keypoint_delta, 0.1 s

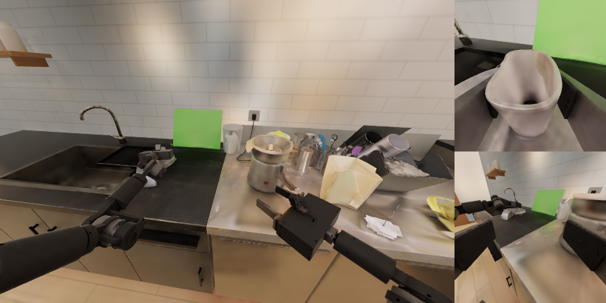R 137 344 335, -62 9 78, 78 0 63, 86. L -400 448 808, -16 34 93, 99 -1 17, 45. Base. Head 11 28. Camera 544, 0 48 88, 100 -1 0

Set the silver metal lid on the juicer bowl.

R500500500 L500499500457499493545498508 B500500500
